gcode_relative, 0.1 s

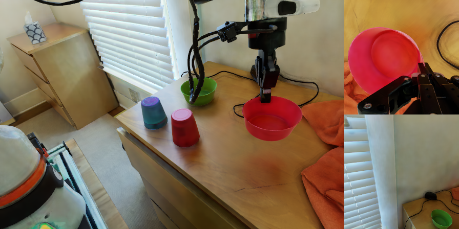R 513 -133 112, -19 -20 -96, 67 69 -28, 3. Camera 117 -385 434, 39 69 -61, 79 -59 -17

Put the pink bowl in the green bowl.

G91 G1 X0.0 Y0.0 Z0.0 A0.0 B0.0 C0.0 S0.1
